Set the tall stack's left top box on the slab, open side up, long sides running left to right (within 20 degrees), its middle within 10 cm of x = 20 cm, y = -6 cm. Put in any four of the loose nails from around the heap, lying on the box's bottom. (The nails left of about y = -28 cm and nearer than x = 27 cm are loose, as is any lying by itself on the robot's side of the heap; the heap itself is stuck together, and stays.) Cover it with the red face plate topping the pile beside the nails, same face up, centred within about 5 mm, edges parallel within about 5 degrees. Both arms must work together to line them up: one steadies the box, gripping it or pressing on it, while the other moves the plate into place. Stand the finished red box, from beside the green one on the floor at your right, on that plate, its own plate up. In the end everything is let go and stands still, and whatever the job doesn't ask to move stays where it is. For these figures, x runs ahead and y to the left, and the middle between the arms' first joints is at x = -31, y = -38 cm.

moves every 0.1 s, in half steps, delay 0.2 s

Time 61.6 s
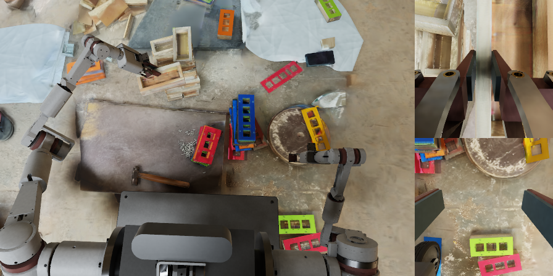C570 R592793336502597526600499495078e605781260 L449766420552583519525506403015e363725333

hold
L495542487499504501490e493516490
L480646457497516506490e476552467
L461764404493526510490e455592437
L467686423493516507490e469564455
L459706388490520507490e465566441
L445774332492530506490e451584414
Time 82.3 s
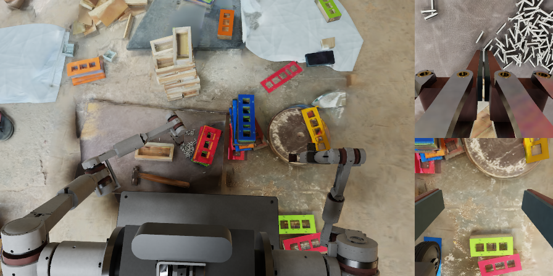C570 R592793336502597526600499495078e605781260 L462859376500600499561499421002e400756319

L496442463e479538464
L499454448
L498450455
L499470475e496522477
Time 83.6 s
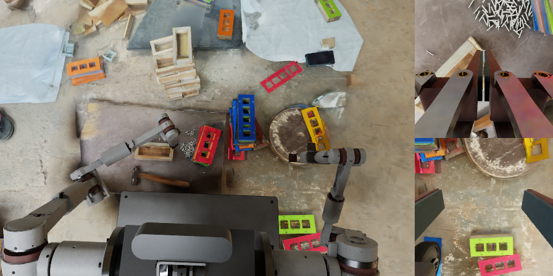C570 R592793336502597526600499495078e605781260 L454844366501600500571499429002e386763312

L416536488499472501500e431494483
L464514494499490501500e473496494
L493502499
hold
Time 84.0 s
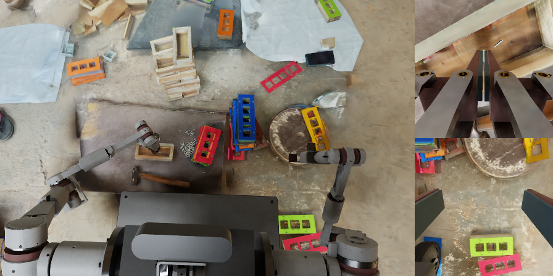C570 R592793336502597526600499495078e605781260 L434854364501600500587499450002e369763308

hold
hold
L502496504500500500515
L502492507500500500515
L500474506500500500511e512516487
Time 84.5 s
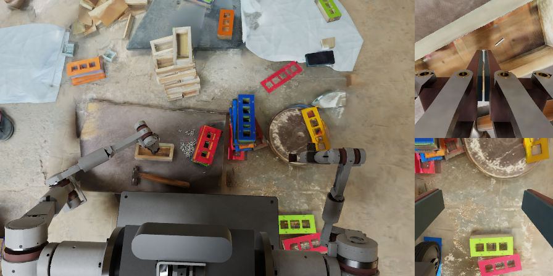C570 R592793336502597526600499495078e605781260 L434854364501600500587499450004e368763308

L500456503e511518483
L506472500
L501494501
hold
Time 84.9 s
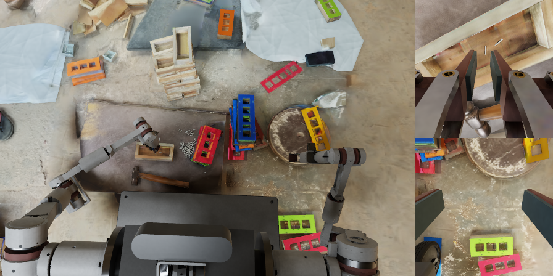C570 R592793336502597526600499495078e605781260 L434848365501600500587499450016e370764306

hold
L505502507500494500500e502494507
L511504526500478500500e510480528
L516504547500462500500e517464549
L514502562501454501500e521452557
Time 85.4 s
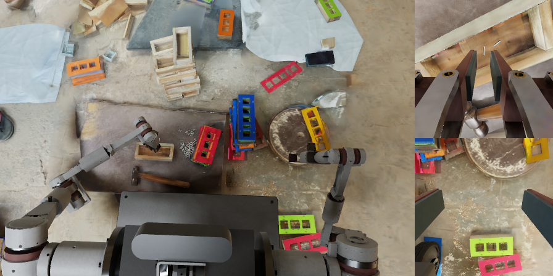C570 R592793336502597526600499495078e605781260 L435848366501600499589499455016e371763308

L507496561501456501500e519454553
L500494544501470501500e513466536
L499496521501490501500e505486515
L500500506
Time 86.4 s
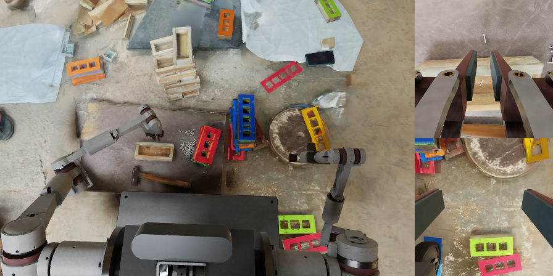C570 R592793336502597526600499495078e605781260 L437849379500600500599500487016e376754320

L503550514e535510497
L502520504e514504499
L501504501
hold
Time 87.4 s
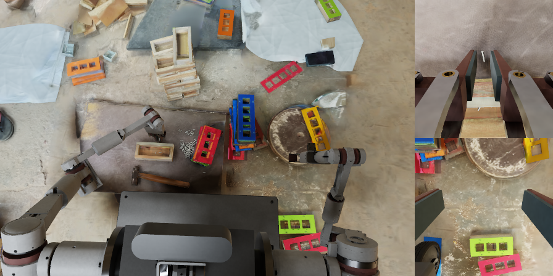C570 R592793336502597526600499495078e605781260 L438859383500600500599500487016e383756319

hold
hold
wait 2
L500500500500500500490
L500500500500500500490
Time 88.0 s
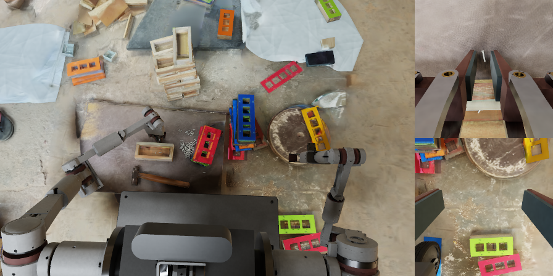C570 R592793336502597526600499495078e605781260 L438860382500600500599500487016e383756319

L500502500500500500494
hold
hold
hold
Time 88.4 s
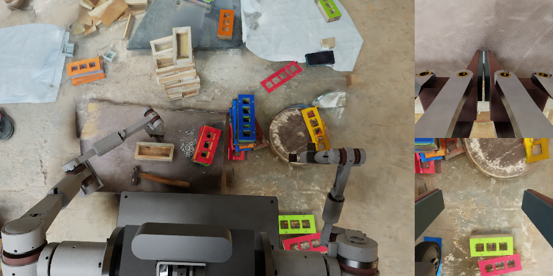C570 R592793336502597526600499495078e605781260 L438860382500600500599500487002e383756319

L500462500
L500424500
L499424480e471516478
L497436459e470532462
L498446446
L497446448
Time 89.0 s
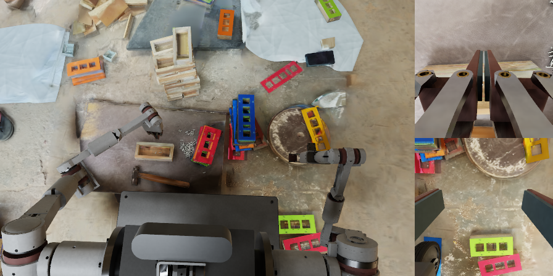C570 R592793336502597526600499495078e605781260 L438847379500600500599500487002e378757317

L496468472
L500496494e502510489
Le507510490
hold
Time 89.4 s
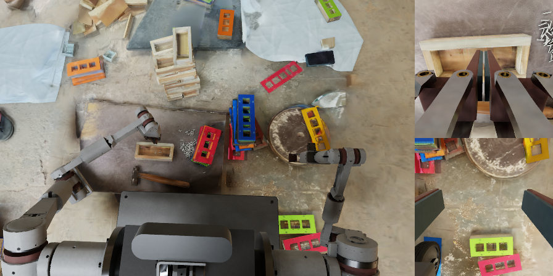C570 R592793336502597526600499495078e605781260 L437838371500600500599500487002e373760313

hold
hold
L496508499500506500500e493502496
L487532488500520500500e480504489
L474556476500534500500e467506483
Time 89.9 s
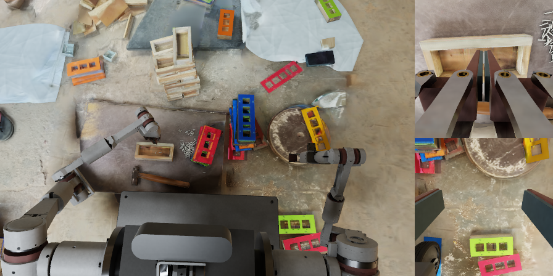C570 R592793336502597526600499495078e605781260 L437839371500600501599500486002e373761312

L466566469500542500500e460506479
L466564466497538500500e462504479
L475542474497524500500e477502487
L488516489500510500500e490502493
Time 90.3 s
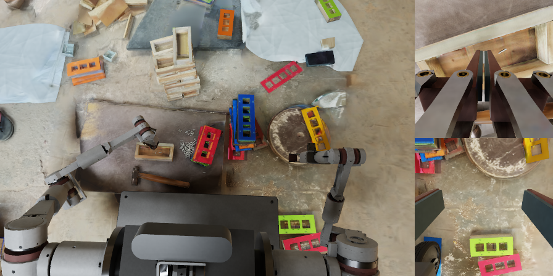C570 R592793336502597526600499495078e605781260 L432850367501600501592499461002e367761309

L497504497
hold
hold
hold
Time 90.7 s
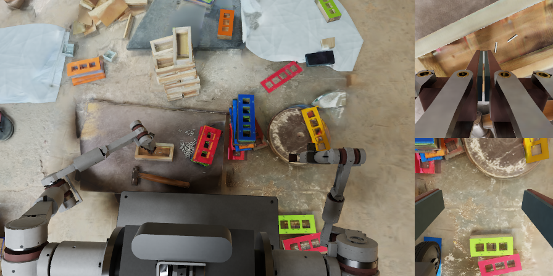C570 R592793336502597526600499495078e605781260 L430854364501600500589499454002e365762307

L500496500500500500515
L500492500500500500515
L501474501500500500510e512518484
L500456500e513518482
L507472498
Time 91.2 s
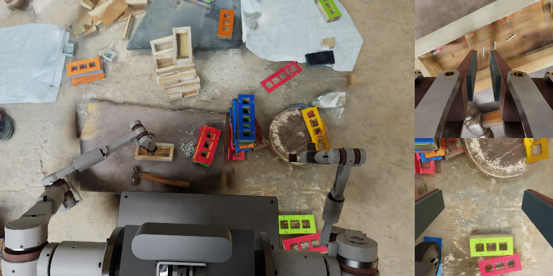C570 R592793336502597526600499495078e605781260 L429852364501600500589499454015e365762307

L501494501
hold
hold
hold
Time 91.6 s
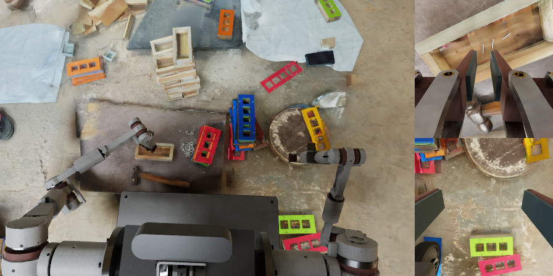C570 R592793336502597526600499495078e605781260 L430847364501600500589499454016e367764306

L523502502500506500500e515498511
L577508506499520499500e552488538
L629510511499536499500e592476560
L652500518500544500500e613462572
L632492522503540503500e607456564
L581490518506524503500e569466540
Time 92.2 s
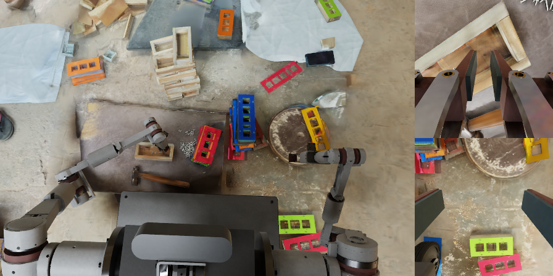C570 R592793336502597526600499495078e605781260 L448850365502600498578498438016e378761313

L536494509501510501500e529484516
L506498503
hold
hold
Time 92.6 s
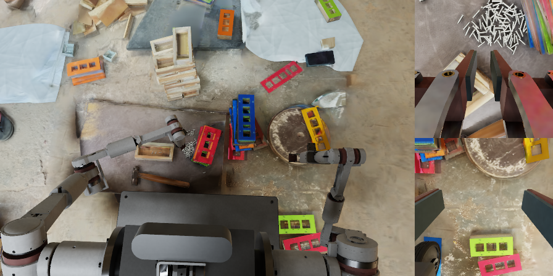C570 R592793336502597526600499495078e605781260 L464848368500600500567500426016e392755321

hold
L503522506e510502498
L509562514e531506496
L509568514e537506496
L504534504e518504498
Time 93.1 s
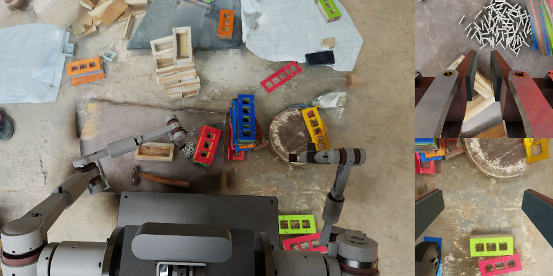C570 R592793336502597526600499495078e605781260 L464852369500600500568500426016e393755321

L500506500
hold
hold
hold
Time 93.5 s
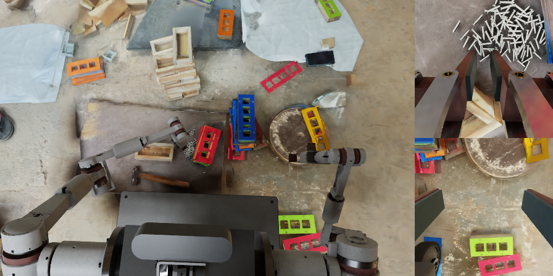C570 R592793336502597526600499495078e605781260 L464859370500600500568499426016e397756320

L500504500e500502497
L499510499e503506494
L500512497e503506494
L500506497e500502497
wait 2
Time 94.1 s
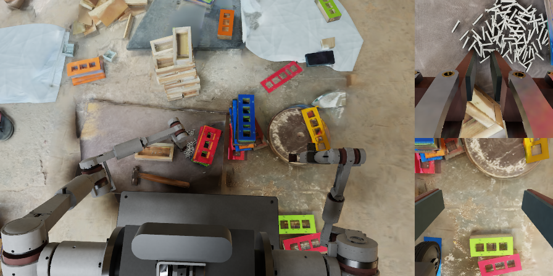C570 R592793336502597526600499495078e605781260 L464860370500600500568500426016e398756320

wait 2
L500500500500500500490
L500500500500500500490
L500500500500500500494
hold
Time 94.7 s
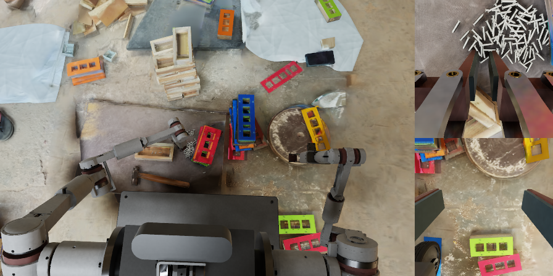C570 R592793336502597526600499495078e605781260 L464860370500600500568500426007e398756320

hold
hold
L500462500
L500424500
L499414475e468520481
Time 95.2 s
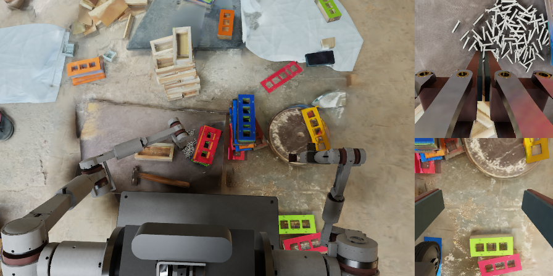C570 R592793336502597526600499495078e605781260 L464859369500600499568499426002e397757319

L496418442e463540460
L500460453
L500492489
hold
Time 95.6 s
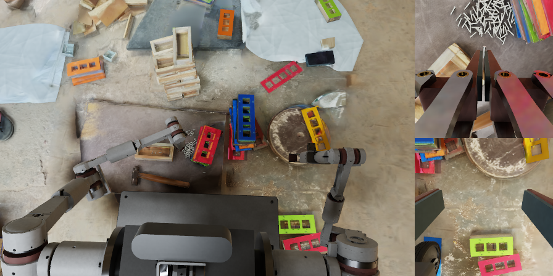C570 R592793336502597526600499495078e605781260 L464843362500600499567500426002e392759317

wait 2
L493502502500502500500e491502498
L469512504500510500500e474504493
L439524507499522499500e451506488
L418534506499530499500e434506483
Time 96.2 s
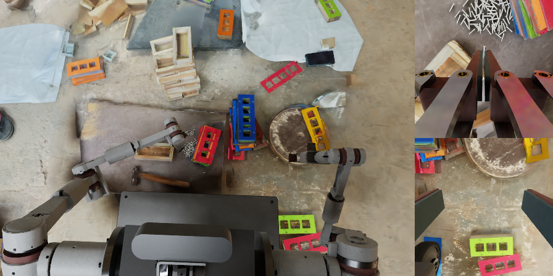C570 R592793336502597526600499495078e605781260 L462843362500600500566500425002e389760316

L401536507500532500500e424504479
L391534506500534500500e420502475
L394530506500534500500e424498476
L403524505499532501500e433494479
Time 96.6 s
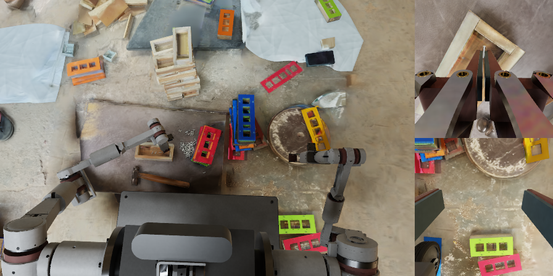C570 R592793336502597526600499495078e605781260 L445849364501600499546499411002e376761312

L422516504499524501500e448494482
L452508502500514500500e466496487
L482504499e484498494
L497502500
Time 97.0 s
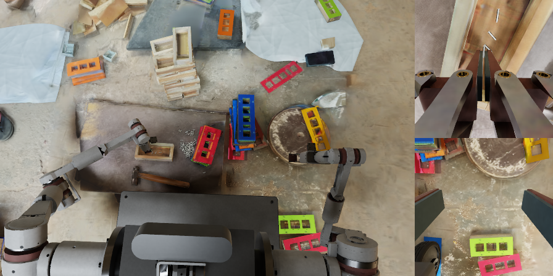C570 R592793336502597526600499495078e605781260 L427854366501600499526499404002e363760308

hold
hold
hold
L500496500500500500511
L500492500500500500511
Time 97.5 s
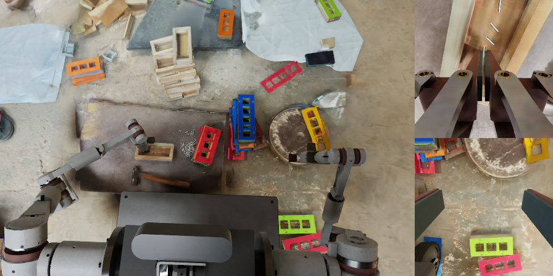C570 R592793336502597526600499495078e605781260 L425854366501600499525499403002e361760307

L470468503504504484508e453508462
L441446505504510469500e403494440
L424440503503510465500
L420442505503510467500
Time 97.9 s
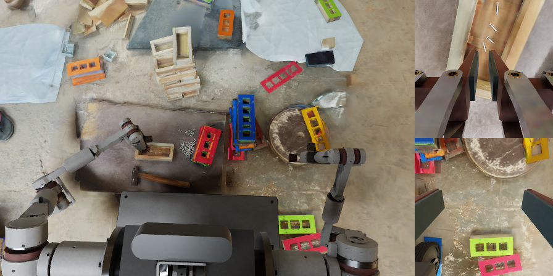C570 R592793336502597526600499495078e605781260 L423849366510599500521498402012e355760304

L424442503503508467500
L421440506503508467500
L451466506502504483500
L477494504
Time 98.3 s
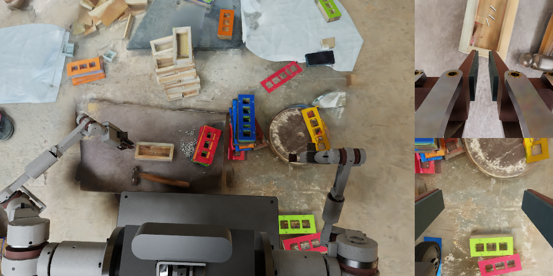C570 R592793336502597526600499495078e605781260 L408836367536593500512496401012e334752293

hold
hold
hold
hold
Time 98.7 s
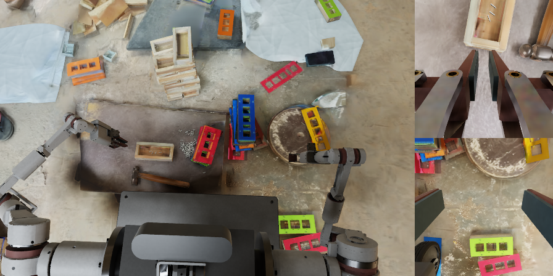C570 R592793336502597526600499495078e605781260 L403833367540592501511496401012e329749291

L500504500499502499500e503502503
L500512497496504496500e506504503
L500520494495506493500e509506505
L500528494494508489500e512508505
L501534493492510485500e516510506
L504534493494510480500e517512508
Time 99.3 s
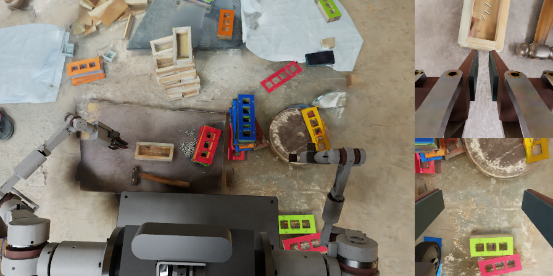C570 R592793336502597526600499495078e605781260 L403837366544590496506492400012e330750291

L507532493496510477500e520514508
L508532494498508476500e522514509
L513526498498506473500e523514510
L514522502502504472500e525514512
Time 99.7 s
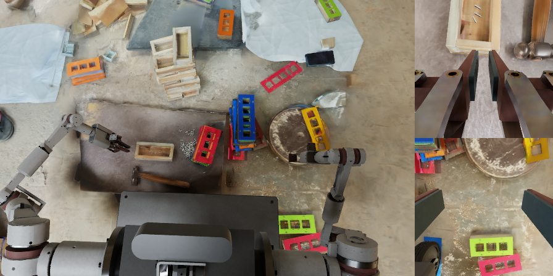C570 R592793336502597526600499495078e605781260 L404844364557581489496489401012e334753293

L517518508506500473500e522512509
L514514508506498476500e520510508
L512512508506498479500e520510508
L509508511508496483500e517508508
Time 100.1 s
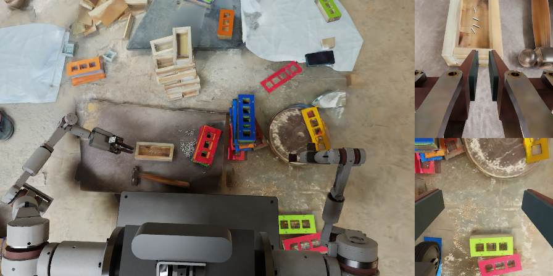C570 R592793336502597526600499495078e605781260 L408849364572568489491493401012e339755295

L507504510507496487500e512506505
L504504504504498493500e509504505
Le504502504
hold
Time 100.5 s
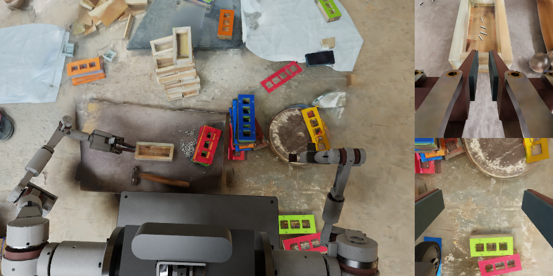C570 R592793336502597526600499495078e605781260 L410850366580560494493499400012e342757296

hold
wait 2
R500500500500500500460 L501502501
R500500500500500500460
R500500500500500500464 L501504501
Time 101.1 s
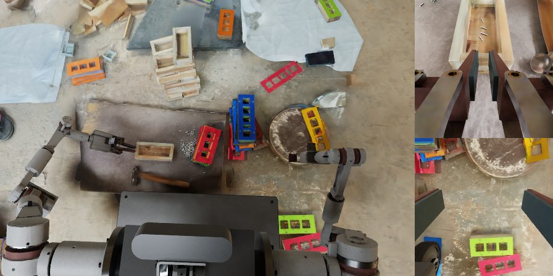C570 R592793336502597526600499495073e605781260 L410850366580559494493499400012e342757296

R500500500500500500483 L500504503
L503504503
L503504503
L503504503
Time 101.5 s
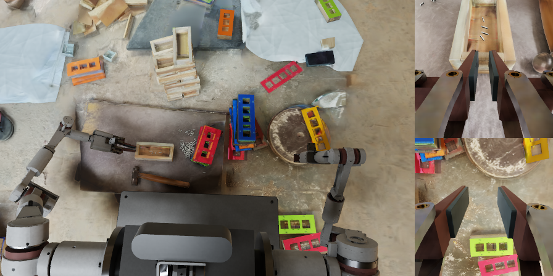C570 R592793336502597526600499495032e605781260 L410851367580559494493499400012e343757297

Re514496499 L500504503
Re514496499 L500504500
L500506500
L500504500
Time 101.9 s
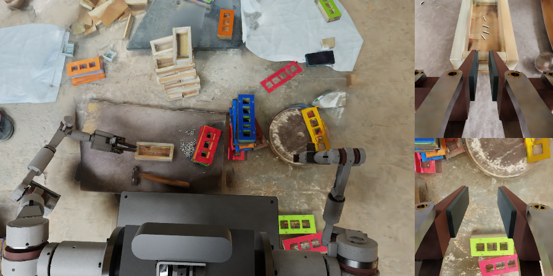C570 R592794335502597526600499495032e606781259 L410852367580559494493499400012e344757297

L501504501
L501506501
L500504500
L500504500
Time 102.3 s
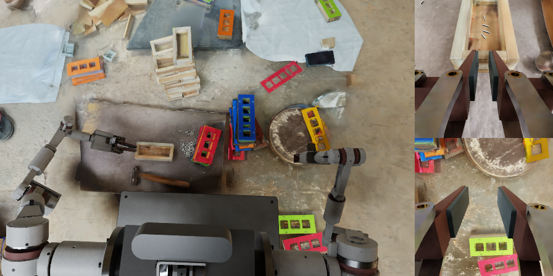C570 R592794335502597526600499495032e606781259 L410852368580559494493499400012e344757298

L500506500
Re514496499 L500506500
L500500500
R500500500 L500500500
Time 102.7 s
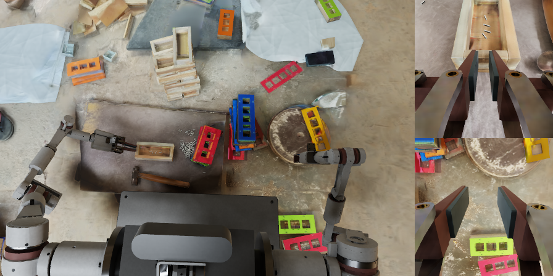C570 R592794335502597526600499495032e606781259 L410852368581559494493499400012e345757298

hold
hold
hold
hold
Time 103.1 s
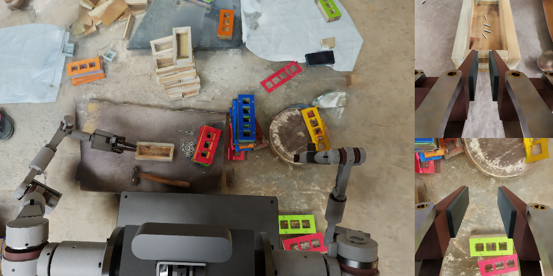C570 R592794335502597526600499495032e608781259 L410852368581559494493500400012e345757298

hold
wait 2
R486504506497500503500e498498509
R450516519492498509500e494494533
R406528533483496512500e487486561
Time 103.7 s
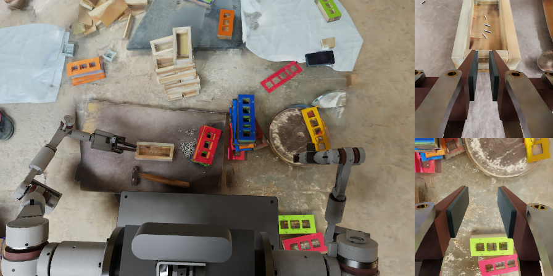C570 R591794336502597525600500495032e607780261 L410852368581559494493500400012e345757298

R380536539474496511500e482476590
R375538535468500506500e480466604
R389536526467504497500e480458607
R416532520468508490500e483452601
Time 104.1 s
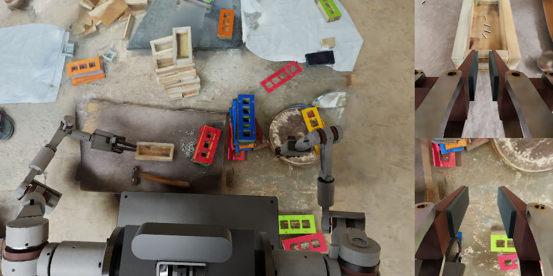C570 R571800342494599510600507495032e605777274 L410852368581559494493500400012e345757298

R447526516473510486500e485450590
R474516514481510485500e489458568
R489508509490508488500e493474540
R496502504497502494500e495488517
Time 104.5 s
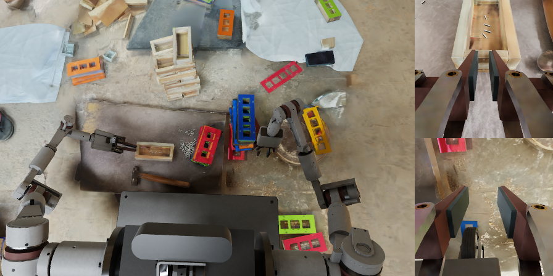C570 R555807345500599488599498487032e602768293 L410852368581559494493500400012e345757298

hold
hold
hold
hold
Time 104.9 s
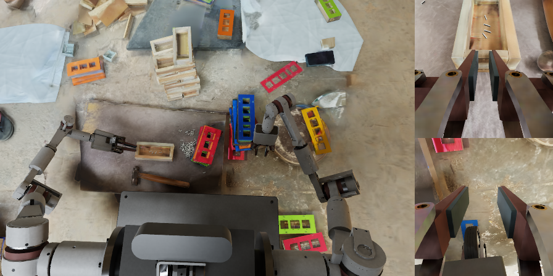C570 R554808346504599485599494485032e601765298 L410852368581559494493500400012e345757298

R487506505e493498505
R451522515504502498500e475496512
R408540523507504498500e453494522
R371556528511506497500e432490530
R348566529515506495500e418484533
R341570525518506495500e412480533
